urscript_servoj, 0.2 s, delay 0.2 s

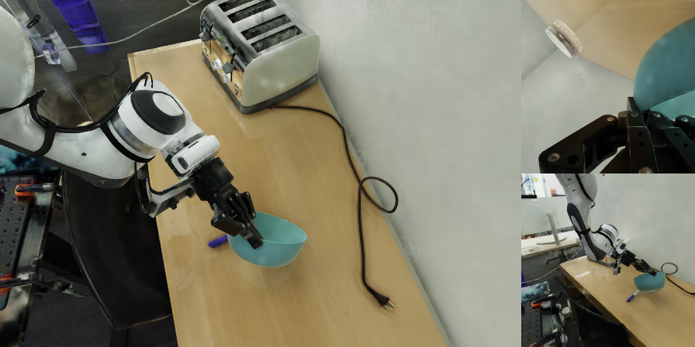R joints -3 35 11 -117 -108 118 99, 673 -81 177, 55 -74 -38, 38 63 -68, 4. Camera 667 -263 804, 3 45 -89, 100 -6 0
servoj([-0.0449, 0.6097, 0.1890, -2.0345, -1.8884, 2.0574, 1.7214])
rq_move(243)

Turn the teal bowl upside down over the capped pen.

servoj([0.0407, 0.5261, 0.1347, -2.1954, -2.1295, 1.9967, 1.4381])
rq_move(255)
